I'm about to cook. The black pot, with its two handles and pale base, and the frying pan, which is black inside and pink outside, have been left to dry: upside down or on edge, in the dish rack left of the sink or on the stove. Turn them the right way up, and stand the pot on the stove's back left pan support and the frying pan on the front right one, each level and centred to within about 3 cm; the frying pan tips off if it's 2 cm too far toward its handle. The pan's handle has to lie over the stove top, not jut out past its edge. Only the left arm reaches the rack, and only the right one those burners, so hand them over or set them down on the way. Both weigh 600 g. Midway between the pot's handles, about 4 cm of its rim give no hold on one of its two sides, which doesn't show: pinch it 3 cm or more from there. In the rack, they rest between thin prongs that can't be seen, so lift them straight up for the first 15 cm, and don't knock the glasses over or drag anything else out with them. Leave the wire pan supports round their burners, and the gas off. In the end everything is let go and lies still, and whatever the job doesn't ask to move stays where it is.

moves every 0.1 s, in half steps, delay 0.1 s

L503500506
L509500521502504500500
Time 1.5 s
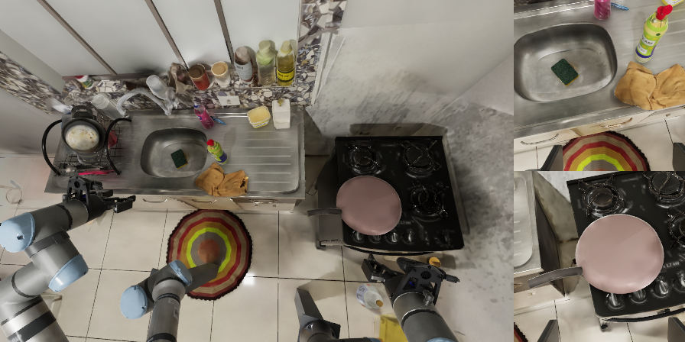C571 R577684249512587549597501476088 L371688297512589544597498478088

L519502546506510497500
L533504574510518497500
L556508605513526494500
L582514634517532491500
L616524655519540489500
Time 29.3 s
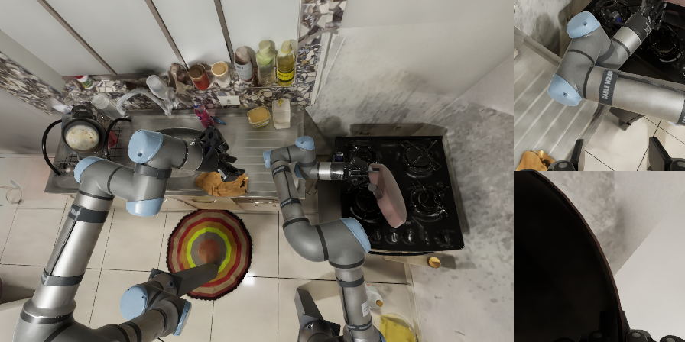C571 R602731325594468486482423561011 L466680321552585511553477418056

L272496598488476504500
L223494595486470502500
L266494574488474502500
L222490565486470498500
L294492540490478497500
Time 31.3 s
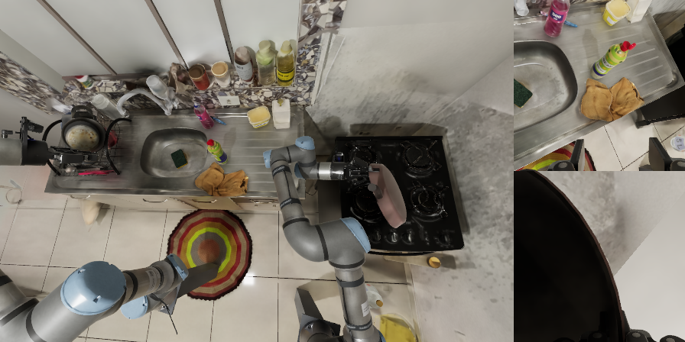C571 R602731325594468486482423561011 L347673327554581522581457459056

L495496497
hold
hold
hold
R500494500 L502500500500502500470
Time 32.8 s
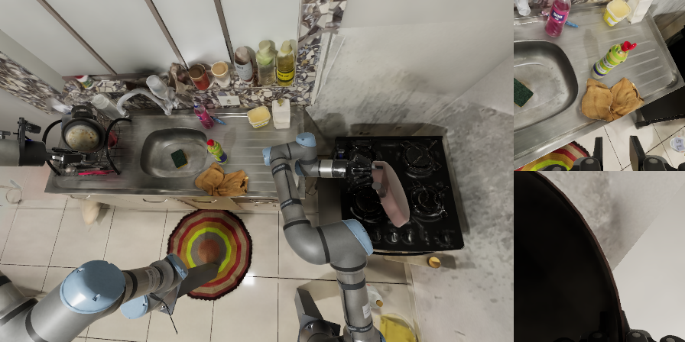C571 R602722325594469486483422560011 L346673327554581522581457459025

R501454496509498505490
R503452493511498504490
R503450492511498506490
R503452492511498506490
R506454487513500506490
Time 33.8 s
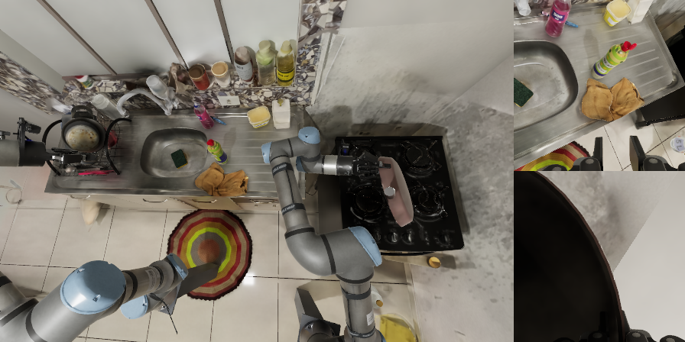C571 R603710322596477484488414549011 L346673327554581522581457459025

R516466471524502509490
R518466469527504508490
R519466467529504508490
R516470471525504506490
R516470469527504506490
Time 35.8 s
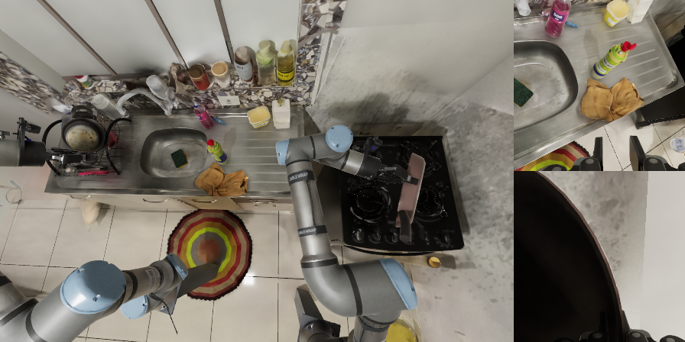C571 R613692303592502462498400491011 L346673327554581522581457459025

R519468467533518501490
R519468467535518501490
R521468465535520501490
R520472469530518500490
R520472469533520501490
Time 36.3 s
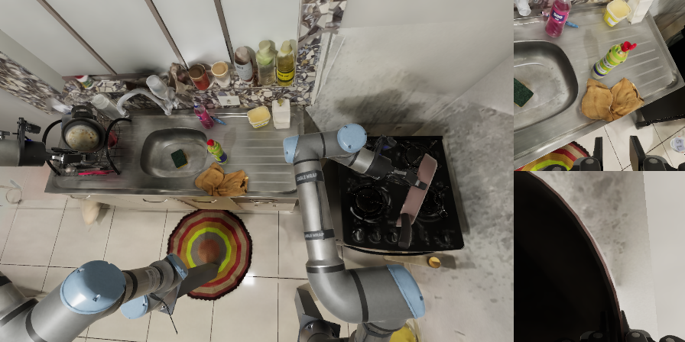C571 R616688299588509454497403475010 L346673327554581522581457459025

R520470469533522501490
R522470469535522501490
R518474473529520502490
R520472473531520502490
R520472473533522503490
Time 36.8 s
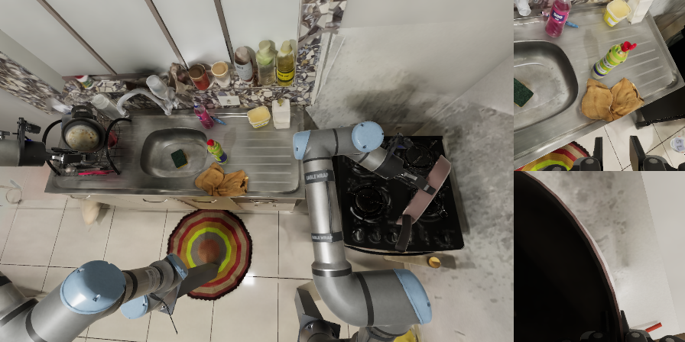C571 R619684294583517447494408461010 L346673327554581522581457459025

R522470471535524503490
R524470470539528504490
R524468468541530506490
R522472473537528507490
R523474474542528508490
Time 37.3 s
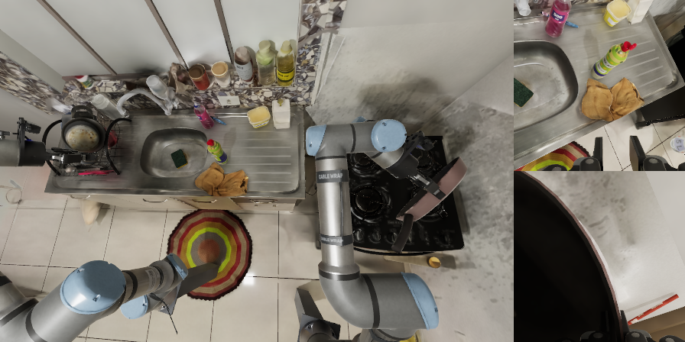C571 R622680290575530441490417445010 L346673327554581522581457459025

R523476474544530510490
R519482481538526509490
R521478481540528510490
R521476481544528512490
R518482485536524509490
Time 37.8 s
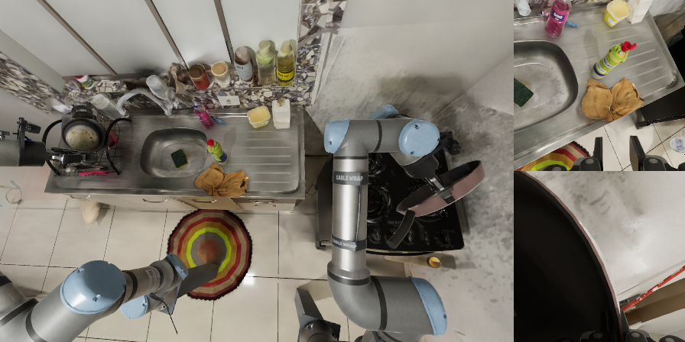C571 R625677287564546439485429431010 L346673327554581522581457459025

R518484487538524513490
R518482487540524512490
R516484488536520511490
R516482488540522512490
R517482489542522514490
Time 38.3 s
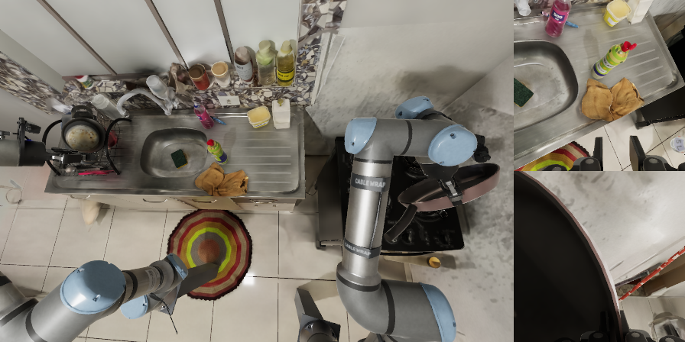C571 R627675285554561442480442421010 L346673327554581522581457459025

R513484490538520513490
R513484492542520514490
R513484492545518516490
R511486494540516514490
R513488494540514514490
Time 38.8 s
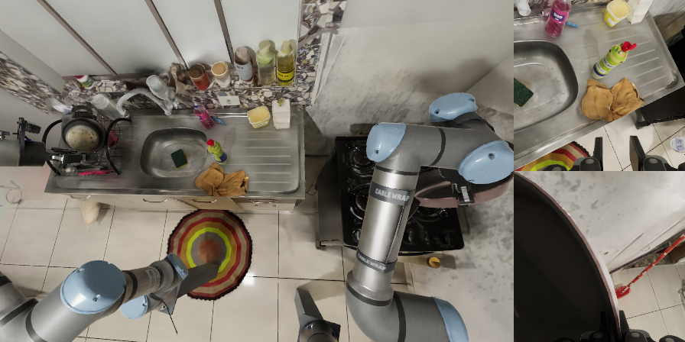C571 R629673284543576451475458413010 L346673327554581522581457459025

R512488496538514513490
R512488496538512513490
R510490497532510510490
R510490497532508510490
R510490497534508509490
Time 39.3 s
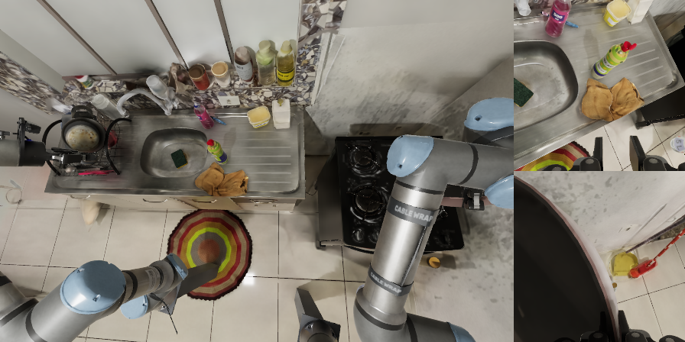C571 R630672283535586464472473408010 L346673327554581522581457459025

R510490499534508511490
R508492499532508510490
R508492499530506510490
R508492499527504508490
R508492499527504508490
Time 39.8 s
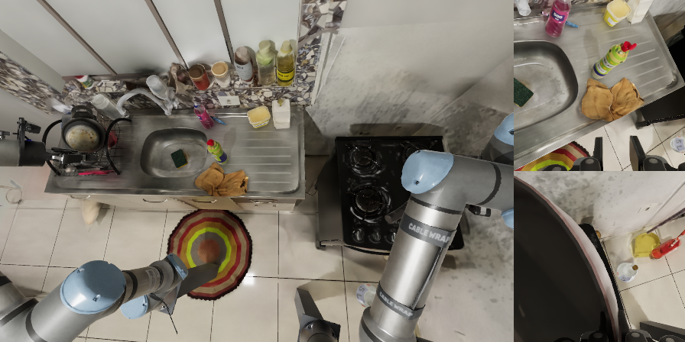C571 R631671283529593477469486406010 L346673327554581522581457459025

R508492499527504506490
R506492499525504506490
R506492499525502506490
R506492499527502506490
R508492499527502506490
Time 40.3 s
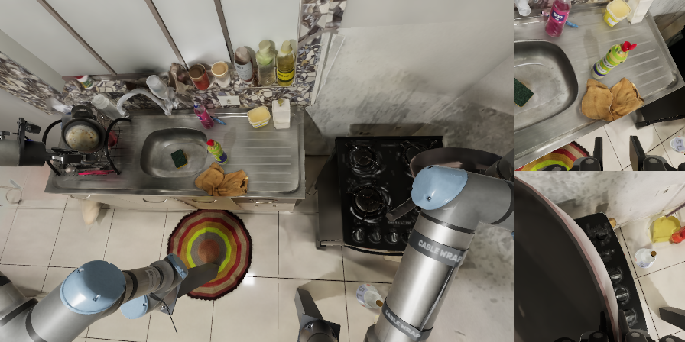C571 R632671283525596488468497405010 L346673327554581522581457459025

R506492499523502505490
R506492499523502505490
R506492499521502503490
R506492499519500503490
R506492499512500502490
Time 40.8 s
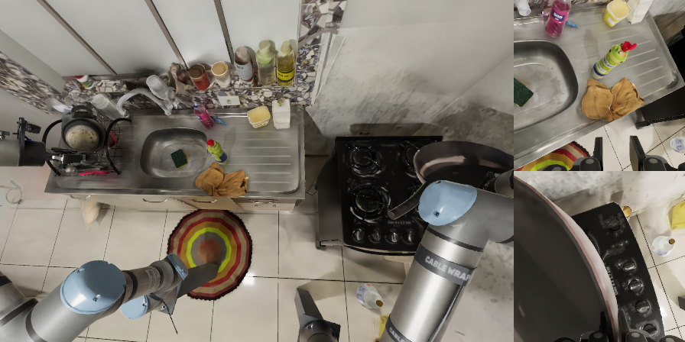C571 R633670283522597499467507406010 L346673327554581522581457459025

R504494499508500501490
R504494499
R502496500
R502496500
hold
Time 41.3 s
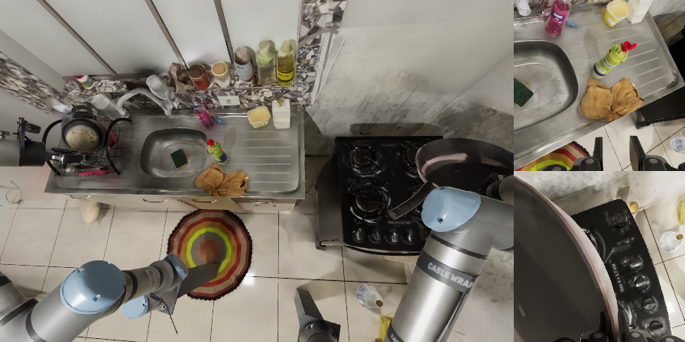C571 R633670283522598502468509406010 L346673327554581522581457459025

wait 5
R502504502
R507516509502500502490
R515536520504502501490
R527560532508502503490
R537588545511502504490
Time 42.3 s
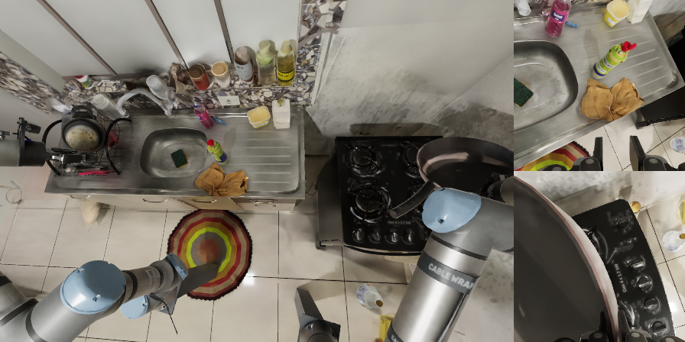C571 R634671284522598504467511406010 L346673327554581522581457459025

R548614554515502506490
R557638558517502508490
R565658557519502507490
R570676552522502509490
R573692544525502508490
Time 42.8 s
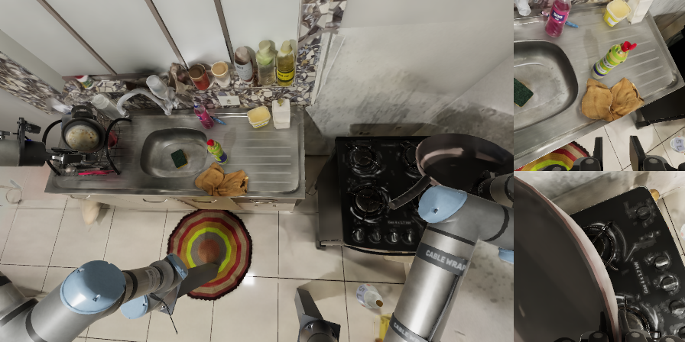C571 R642690292519597512465518408010 L346673327554581522581457459025

R573702532527502508490
R571708518527502506490
R567710502529502506490
R560708485529502504490
R552704470529502504490
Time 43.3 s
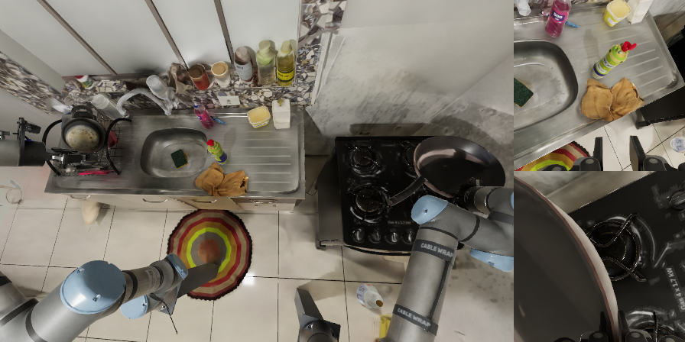C571 R653720296516595526463530412010 L346673327554581522581457459025

R544694455529500502490
R534680442529500502490
R523664434526500500490
R514648429524500499490
R506628428522500499490
